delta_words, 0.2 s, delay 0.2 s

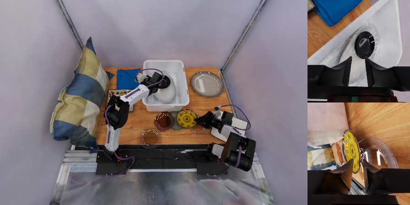R 307 913 398, -57 52 64, 56 81 -15, 28. L 0 826 646, -17 62 76, 50 -62 61, 34. Camera 963, 0 86 51, 100 -1 0

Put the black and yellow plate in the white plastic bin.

R right 1 up 6 away 9 tipaway 2 cw 2 tipright 1 close 28 L left 6 up 45 near 51 tipaway 5 cw 21 tipright 7 close 1
